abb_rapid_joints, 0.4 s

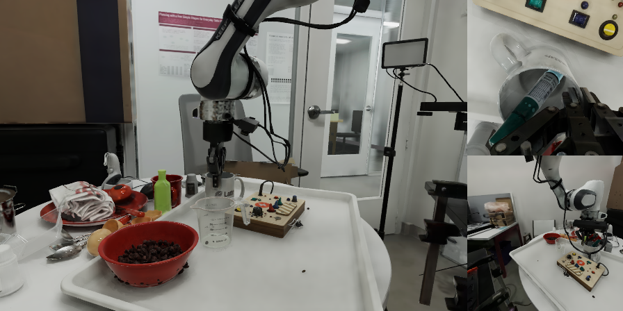R joints 3 55 -16 -88 19 141 -35, 683 -122 88, 0 0 -100, -25 97 0, 5. Camera 358 505 293, 40 -90 -18, -91 -41 2
MoveAbsJ [3.1,54.9,-15.8,-88.0,19.5,140.9,-35.1], vmax, fine, tool0;
g_MoveTo 4.9;

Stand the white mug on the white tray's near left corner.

MoveAbsJ [5.6,43.8,-18.7,-92.9,17.2,134.4,-34.6], vmax, fine, tool0;
g_MoveTo 0.2;
